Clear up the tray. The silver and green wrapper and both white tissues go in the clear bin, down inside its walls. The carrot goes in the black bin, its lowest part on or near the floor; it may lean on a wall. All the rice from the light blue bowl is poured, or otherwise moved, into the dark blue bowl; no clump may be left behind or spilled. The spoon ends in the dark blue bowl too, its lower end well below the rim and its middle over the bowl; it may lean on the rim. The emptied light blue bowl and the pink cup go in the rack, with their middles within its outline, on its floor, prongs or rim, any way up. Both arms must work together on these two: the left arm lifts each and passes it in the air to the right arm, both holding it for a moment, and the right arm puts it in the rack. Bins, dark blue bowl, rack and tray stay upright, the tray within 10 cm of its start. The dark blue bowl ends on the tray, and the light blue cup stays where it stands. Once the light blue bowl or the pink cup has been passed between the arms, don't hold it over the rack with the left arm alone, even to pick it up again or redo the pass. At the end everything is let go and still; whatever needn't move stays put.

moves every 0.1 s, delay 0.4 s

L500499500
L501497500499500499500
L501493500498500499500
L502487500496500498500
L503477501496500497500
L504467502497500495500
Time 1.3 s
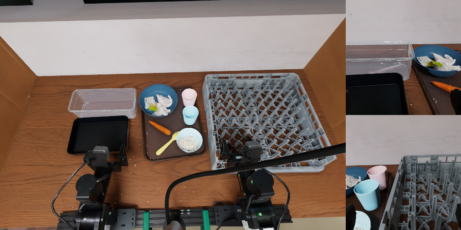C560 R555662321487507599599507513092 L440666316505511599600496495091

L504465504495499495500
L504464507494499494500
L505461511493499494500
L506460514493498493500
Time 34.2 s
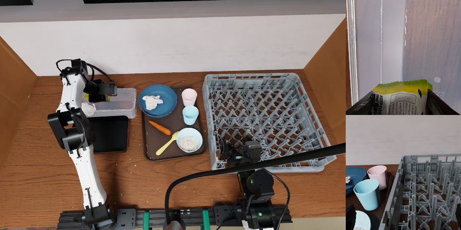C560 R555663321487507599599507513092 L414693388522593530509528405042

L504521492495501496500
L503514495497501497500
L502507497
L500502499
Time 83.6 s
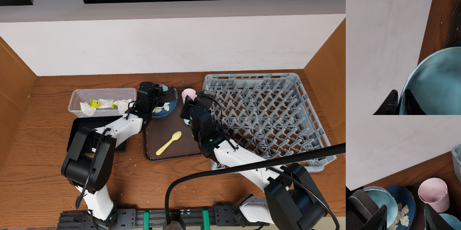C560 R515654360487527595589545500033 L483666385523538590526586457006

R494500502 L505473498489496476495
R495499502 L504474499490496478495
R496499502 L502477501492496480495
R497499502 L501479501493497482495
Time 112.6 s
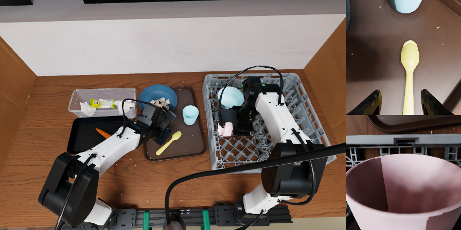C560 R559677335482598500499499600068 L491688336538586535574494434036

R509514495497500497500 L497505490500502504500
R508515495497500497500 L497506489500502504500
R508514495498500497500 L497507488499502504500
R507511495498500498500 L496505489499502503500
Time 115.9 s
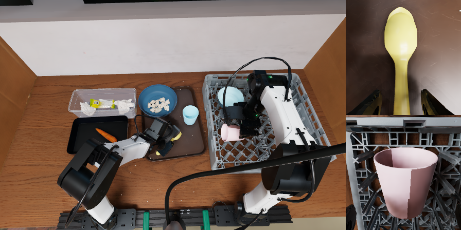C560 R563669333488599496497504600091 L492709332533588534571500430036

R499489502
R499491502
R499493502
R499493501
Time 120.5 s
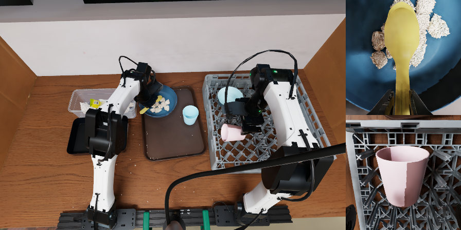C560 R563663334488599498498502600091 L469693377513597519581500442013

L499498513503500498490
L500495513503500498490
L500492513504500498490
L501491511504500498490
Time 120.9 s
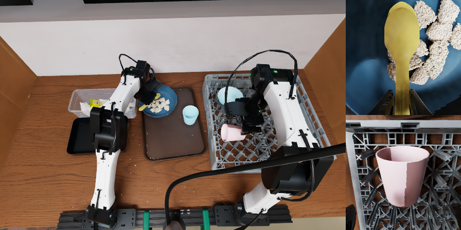C560 R563663334488599498498502600091 L467697383511598519582502443013

L501492511504501498490
L501492512504501498490
L500492510504500498490
L500492508503500498490
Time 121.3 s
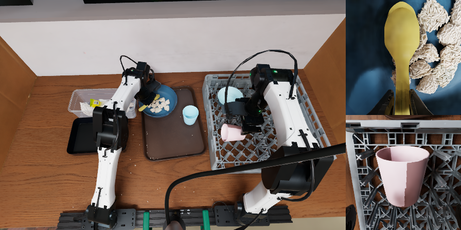C560 R563663334488599498498502600091 L466701384510598518582502443013

L500492506503500497490
L501491506503500497490
L500492506502500498490
L500492506502500498490
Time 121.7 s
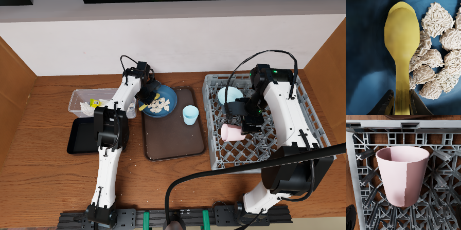C560 R563663334488599498498502600091 L466701386510598519582503443013

L501492505502500498490
L502492502
L504493501
L504493501
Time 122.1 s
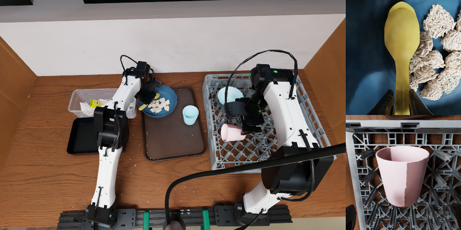C560 R563663334488599498498502600091 L466701387510598519582503443013

L503493501
L503494501
L502496500
L501497500
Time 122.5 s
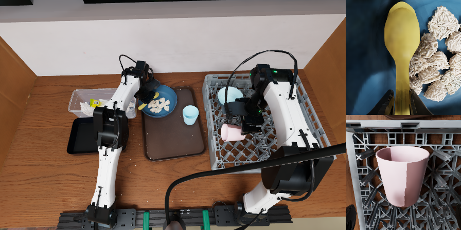C560 R563663334488599498498502600091 L465701387510597520583503444013

L501498500
L501498500
L501498500
L500498500
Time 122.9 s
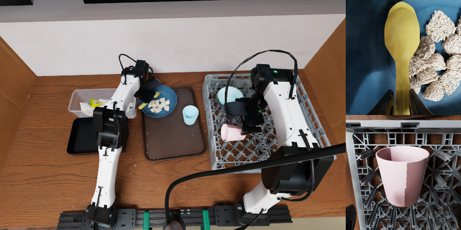C560 R563663334488599498498502600091 L466700388511597520582502444013

L501498500
L501498500
L500498500
L500498500
L500498500
L500498500
L500498500501500500516
L500498500501500500516
L500498500501500500513
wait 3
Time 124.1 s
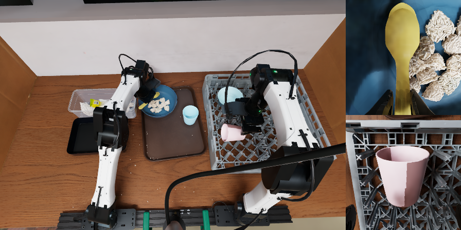C560 R563663334488599498498502600091 L466700388511597520582502444022

L499480497502500499500
L498460494504500499500
L496447481508500498500
L493445469511500497500
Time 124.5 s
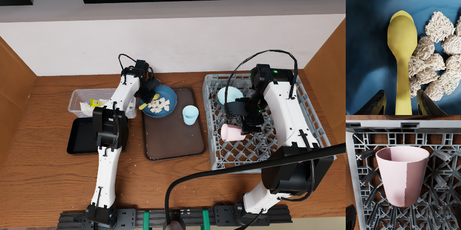C560 R563663334488599498498502600091 L466700388512597521582502444028

L490452460511500497500
L489460456509500497500
L488467455508500498500
L488470456508500498500
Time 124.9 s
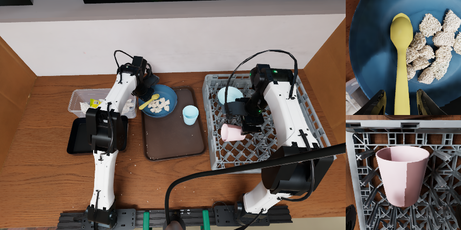C560 R563663334488599498498502600091 L465688384513595527583505444028

L491482473504500498500
L495494489
L497508499
L498514500497500500500
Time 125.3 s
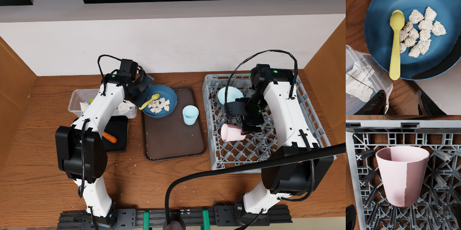C560 R563663334488599498498502600091 L462671369515590541583511445028

L498513500497500500500
L498511501
L499509501
L500509501
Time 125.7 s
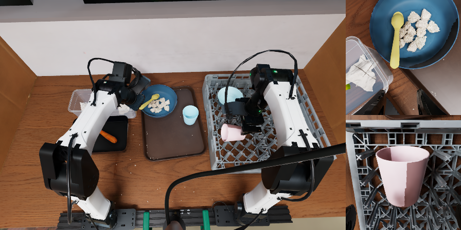C560 R563663334488599498498502600091 L461665364517587546583513445028

L500509501
L500507501
L500504501
hold
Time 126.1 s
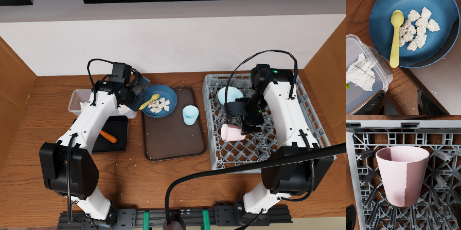C560 R563663334488599498498502600091 L461666364517588545583512445028

hold
hold
hold
hold
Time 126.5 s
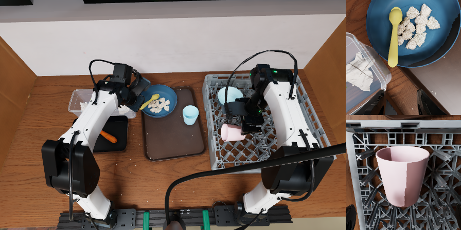C560 R563663334488599498498502600091 L461668364517589543583511445028

hold
hold
hold
hold
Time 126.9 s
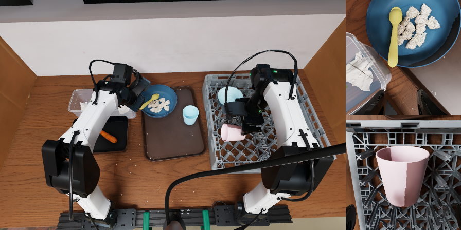C560 R563663334488599498498502600091 L461668364517589543583511445028

hold
hold
hold
hold
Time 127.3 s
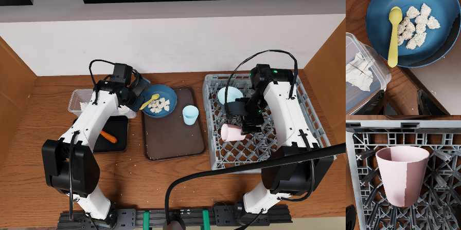C560 R563663334488599498498502600091 L461668364517589543583511445028

done
